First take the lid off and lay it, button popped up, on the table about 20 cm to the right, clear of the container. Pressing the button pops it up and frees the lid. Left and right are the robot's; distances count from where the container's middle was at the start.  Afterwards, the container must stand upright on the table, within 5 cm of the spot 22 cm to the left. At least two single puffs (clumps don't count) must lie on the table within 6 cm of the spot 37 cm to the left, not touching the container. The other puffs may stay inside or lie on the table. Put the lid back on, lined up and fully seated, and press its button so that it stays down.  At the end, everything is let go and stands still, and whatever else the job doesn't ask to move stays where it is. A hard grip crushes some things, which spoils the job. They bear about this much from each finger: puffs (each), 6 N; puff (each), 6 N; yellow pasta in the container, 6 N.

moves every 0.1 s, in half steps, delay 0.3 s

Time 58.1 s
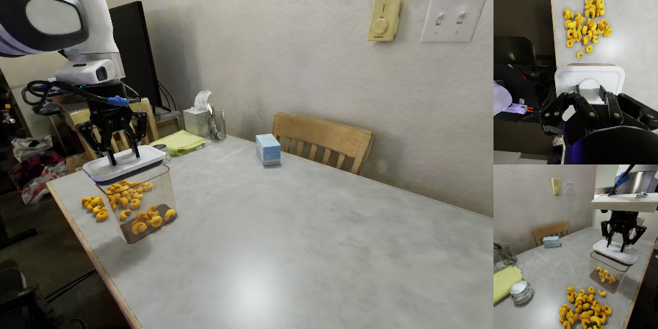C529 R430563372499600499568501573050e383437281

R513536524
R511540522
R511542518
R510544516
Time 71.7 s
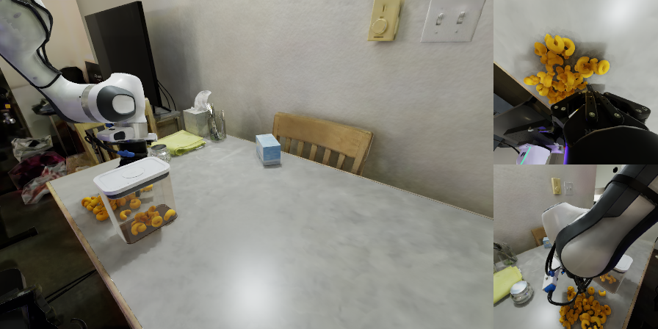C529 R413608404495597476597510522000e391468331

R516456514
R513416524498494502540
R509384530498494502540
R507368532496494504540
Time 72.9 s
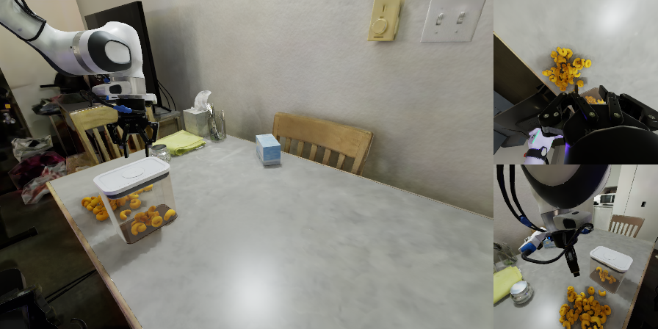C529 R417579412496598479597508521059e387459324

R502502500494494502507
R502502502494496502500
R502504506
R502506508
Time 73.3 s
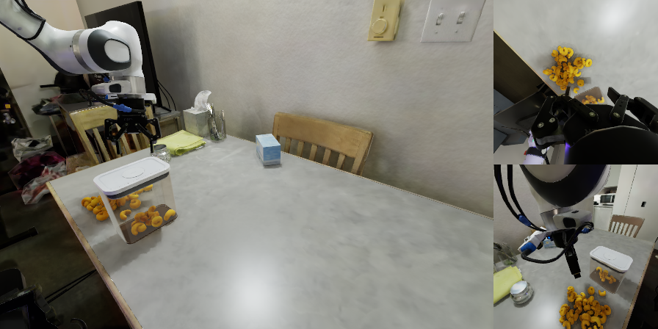C529 R417578411496597478597509522088e387459324

R502506506
R502504504
hold
hold
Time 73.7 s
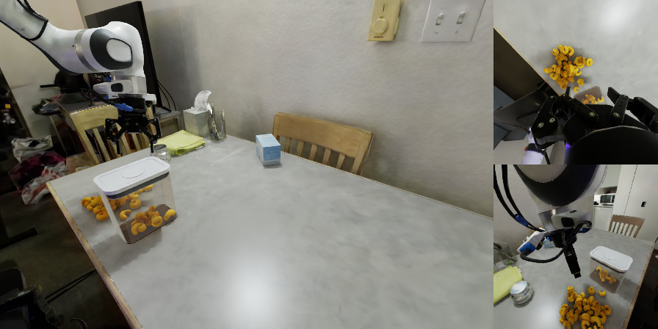C529 R417579412495597476597510523088e387460325

R500496498
R498496498
R498498496
R498498496
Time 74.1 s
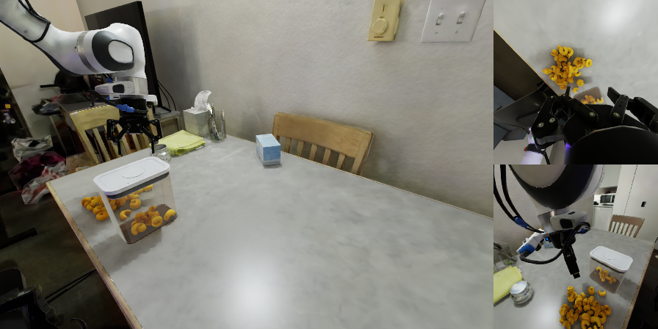C529 R417579412496597475597510523088e387461326

R498498496
R498498496
R498498496
R498498496
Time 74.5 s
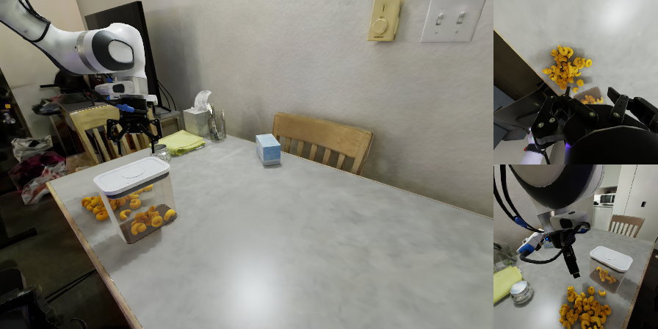C529 R417579413495597476597510523088e387461326

R498498496
R498498496
R498498496
R498498496
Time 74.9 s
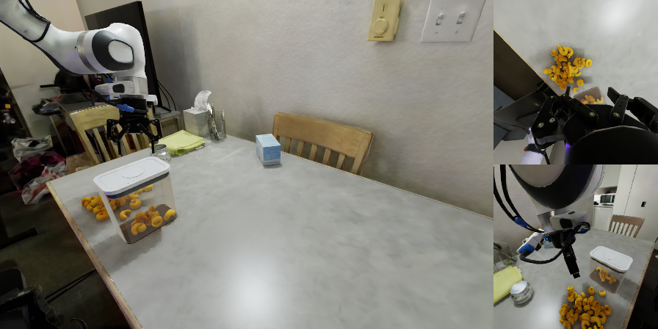C529 R417579413495597476597510523088e387461326

R498498496
R498498496
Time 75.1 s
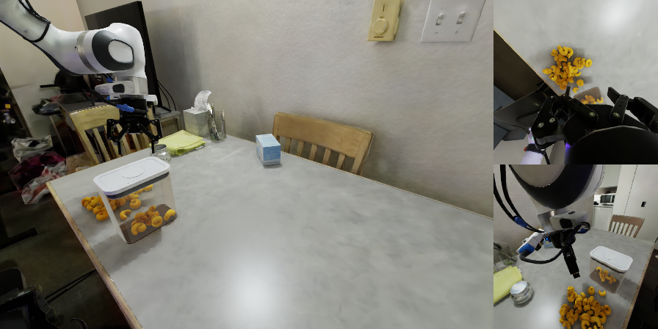C529 R417579413495597476597510523088e387461326

done
